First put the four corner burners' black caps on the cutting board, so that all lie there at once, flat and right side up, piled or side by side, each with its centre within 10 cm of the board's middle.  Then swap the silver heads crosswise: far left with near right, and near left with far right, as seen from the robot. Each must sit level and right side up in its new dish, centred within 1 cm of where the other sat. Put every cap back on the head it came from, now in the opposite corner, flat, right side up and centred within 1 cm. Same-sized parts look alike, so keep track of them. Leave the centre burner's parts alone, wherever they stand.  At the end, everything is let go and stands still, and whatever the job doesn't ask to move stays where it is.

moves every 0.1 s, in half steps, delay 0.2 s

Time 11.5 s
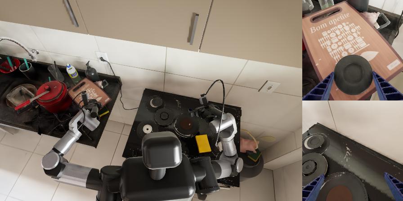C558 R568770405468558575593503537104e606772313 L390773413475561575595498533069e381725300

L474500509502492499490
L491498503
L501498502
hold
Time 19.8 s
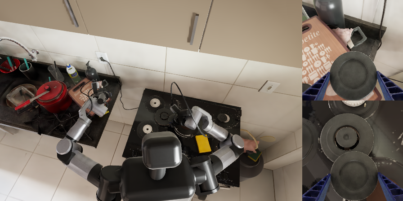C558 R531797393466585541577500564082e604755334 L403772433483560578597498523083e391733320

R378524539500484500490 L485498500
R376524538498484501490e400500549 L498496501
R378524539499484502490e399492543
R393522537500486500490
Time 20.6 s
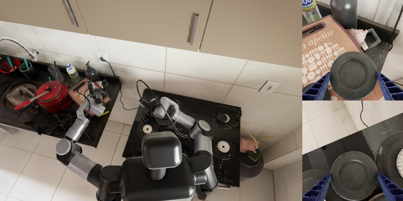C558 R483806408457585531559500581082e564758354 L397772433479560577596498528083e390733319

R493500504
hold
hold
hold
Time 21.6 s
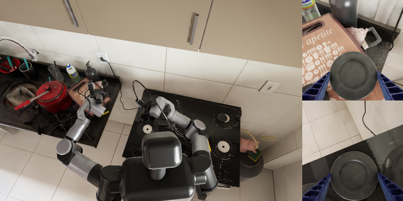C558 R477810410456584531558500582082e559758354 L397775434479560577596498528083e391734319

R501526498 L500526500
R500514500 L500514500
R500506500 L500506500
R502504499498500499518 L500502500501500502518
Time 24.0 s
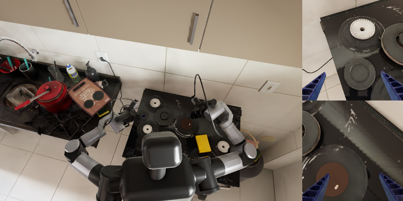C558 R572793403473585546587500550087e617748319 L474800409547562563580500440099e395747321

R641500490500522500500e512502453 L505506497
R637502489499520502500
R637504489499520502500
R628502490500520500500
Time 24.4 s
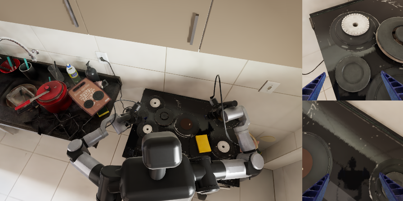C558 R600793401480585549592500538087e622747308 L477804408548563560578500438099e396750322

R617500491500518500500
R585500494500512500500
R559500497500508500500
R527498500
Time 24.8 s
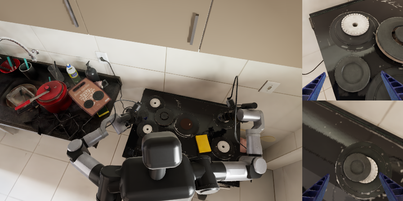C558 R625794399486585551596500527087e623746304 L477804408548563560578500438099e396750322

R508494502
R501494502
R501496502
R499496502
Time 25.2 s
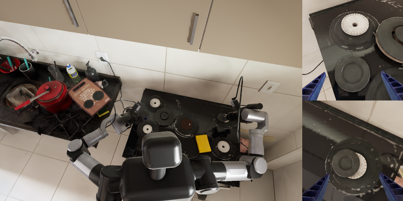C558 R631794399487585551597500524087e623745304 L477804408548563560578500438099e397750322

R499496502
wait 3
R493512504 L503516505
R485526508 L503534509
R476546512 L505548510
R471556514 L503548509
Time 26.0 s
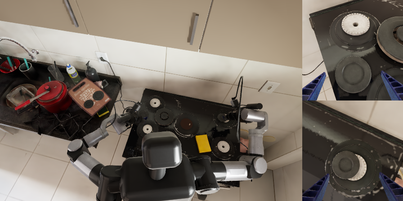C558 R630795400487585552597500524087e623746305 L477806409548563561578500438099e397751322

R476554510 L503540505
R484548506 L502532501
R491538502 L502518501
R496532499 L500506500
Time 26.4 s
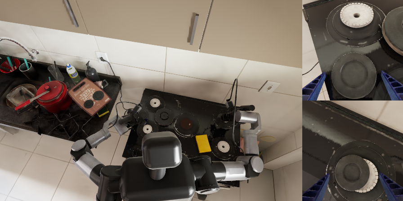C558 R625805402487585552597500525087e621750306 L478814410548563561578500438099e400755322

R501520498 L501504498
R501510498 L501504498
R501506498 L501504498500500500470
R501506498 L501504498500500500470
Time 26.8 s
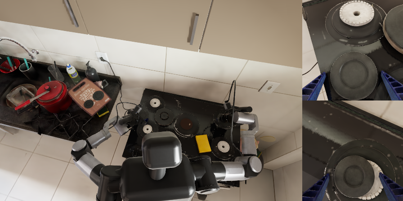C558 R625809403487585552597500525087e620752306 L478815410548563561578500438099e400756322

R501506496500502500469 L501504498500500500482
R499506496500502500469 L498504499500500500488
R497506495498500501483 L498480499500500500488
R499506498498500501488 L498456499498500499488
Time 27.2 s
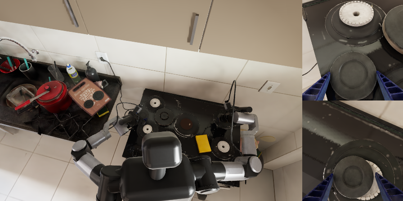C558 R625809403488584552597499524071e620753306 L478815410549562561578500438082e400756322

R499482498498500501488 L479418506500494500490
R499460496498500499488 L458392515504488499490
R472438504502496499490 L430392519504480499490
R437428508504492499490 L410400521502474499490
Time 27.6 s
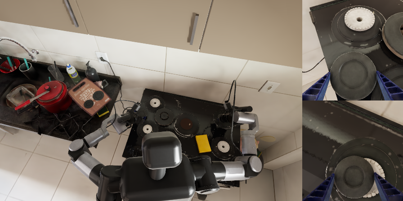C558 R624809402486585551597501524069e620752306 L475809410547564561580499439082e398752322

R401448510502486499490 L399404522502472499490
R378470512502480499490 L399406522504470499490
R368484509502478499490 L393416524504468501490
R366484510502480499490 L389424523504468501490
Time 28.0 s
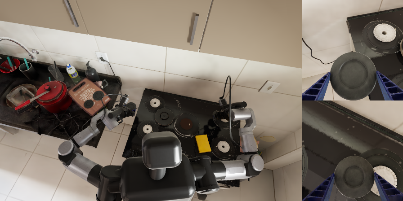C558 R609798403483585550595501530069e621748308 L454787414533564570591499458082e390738316

R366484510502480499490 L377438526504466499490
R366484510502480501490e473518555 L373450527502464499490
R366488508502480501490e465522561 L367466525502462499490
R364490509502480501490 L367472527504462499490
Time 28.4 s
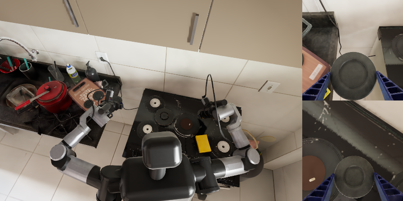C558 R582796404477585547590501543069e618750316 L429774419514563576598500481082e386730311

R366494510502480499490 L365486526504462499490
R366496510504480499490 L363494526504460499490
R364502507502480501490 L363498526504460499490
R367506506502480501490 L367502527502462499490
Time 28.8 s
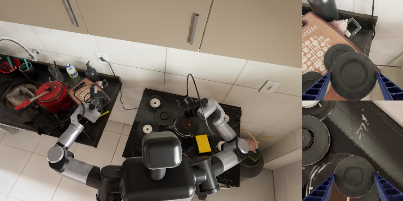C558 R554795406471585543584500555069e608754329 L401771424493562578600499510082e385728309

R370510509502482501490 L378502524502466499490
R371514507502482501490 L387500523504468499490
R371518507502482501490 L418500517504476499490
R370520509499482502490 L446498513502484499490
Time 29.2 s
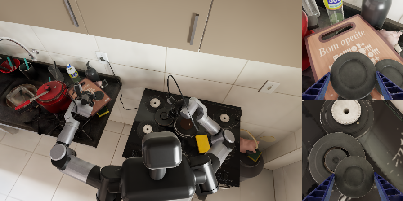C558 R526798407465585539575500566069e593758342 L374773428472561574593498536082e386730312

R370520509499482502490 L476492510502492501490
R374520510502484501490 L494490507
R385518507502486501490 L503492505
R395516508502486501490 L501494504
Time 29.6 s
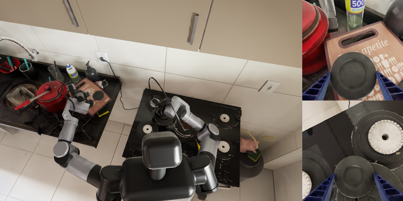C558 R499803408460585534565501576069e575760350 L364774430465561571589498546082e388731316

R424512509502490501490 L501494504
R450508506500496500490 L503494505
R477502506 L503494503
R491496503 L501496502
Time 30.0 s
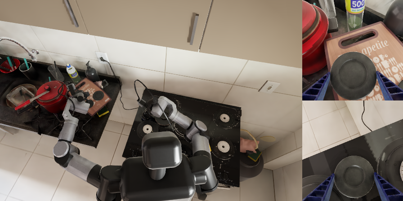C558 R480807409457585530558500582069e560759354 L364773430465561571589498546082e388731316

R498494506
R499494504
R499496504
hold
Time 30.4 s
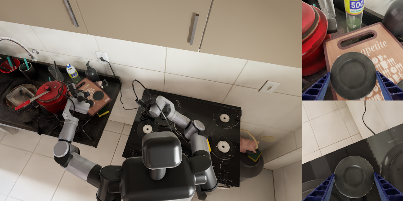C558 R478807409457585530558500582069e557758354 L364773431465560572589498546082e388731316

hold
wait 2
R498512501 L499512502
R493526504 L501526504
R494538500 L501538502
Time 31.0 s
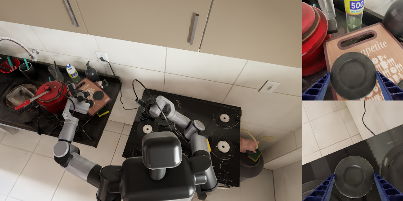C558 R478807410457585531558500582069e557759354 L364773431465560572589498546082e389732316

R496538499 L500540500
R499532498 L499534498
R499526496 L501528498
R501516496 L501516498
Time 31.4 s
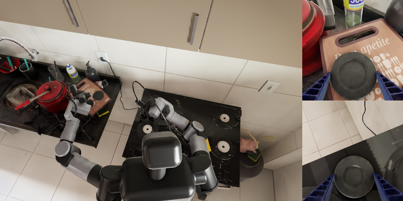C558 R477813411457585531558500581069e556761353 L364779432465560572589498545082e389734317

R501508496 L501508498
R499504498500498500518 L501506498500500500518
R499504498500498500518 L501504498500500500518
R501480498500500500512 L501482498498502499512
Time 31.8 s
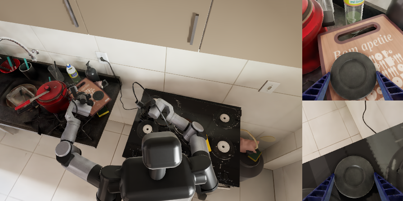C558 R477815410457585531558500582071e556762352 L364781432465560572589498546084e389735317

R501456496 L501458498
R534434491500504500500 L533442493500508500500
R568430481500510500500 L571444486500520500500
R601448470502514501500 L611466479498532499500
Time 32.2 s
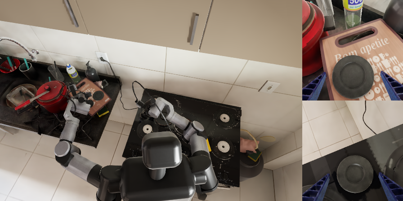C558 R478810409457585531558500581085e559760353 L366776431466560572590498544098e389733316

R617468458501516502500 L625490473498536501500
R626478456502516501506 L636504470496538501491
R624476456502516501506 L634500469496538499491
R624476454500518500508 L634502471498540499492
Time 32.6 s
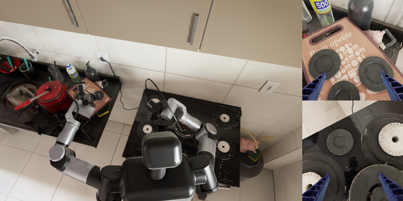C558 R500800403461585536568500574087e577760349 L388769427482561577597499523096e385728311

R626478454500518500505e613474438 L634508471498540501500
R625482452502516501500e615464424 L632522470498538501500
R626486450502516499500 L634530471498538499500
R625490445500518500500 L631546468498536499500
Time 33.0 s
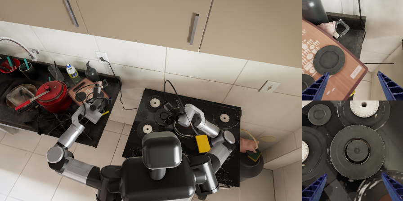C558 R527796393466585540577501564095e599758337 L415770421504562579600500494087e385728309

R623492445500518500500 L628552469498536499500
R622498440501518498500 L622564470496536501500
R623502437501518498500 L617570472498534499500
R622506432500516500500 L610580474498530499500
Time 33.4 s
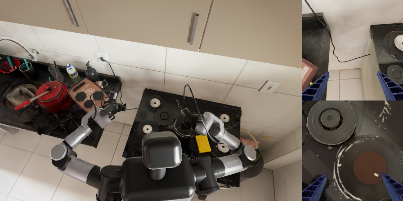C558 R553794382471585545585501553095e617752314 L442778416525562574595500468087e387733312

R621510432500518500500 L606588473498530499500
R621512430500520500500 L595582476498528499500
R620512427500520500500 L582578478496524501500
R622512428500520500500 L559556484498516499500
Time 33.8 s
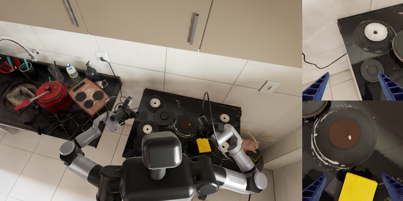C558 R575795370476585548590500544095e621753287 L463791412540562568586501449087e391742317

R623510430500520500500 L541538489498510499500
R613510436498518499500 L518520495
R601510440498516499500 L507508498
R574508455500514500500
